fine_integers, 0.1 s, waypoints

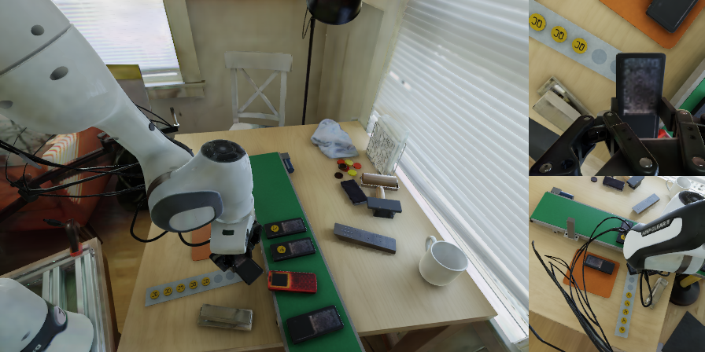R 414 -43 90, -1 -1 -100, 98 22 -1, 50. Camera 303 -359 679, 38 63 -68, 85 -53 -2
41434,-4292,9032,-19607,-24527,222,5011

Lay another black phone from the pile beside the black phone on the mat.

40256,1623,9636,-20750,-23608,80,3043
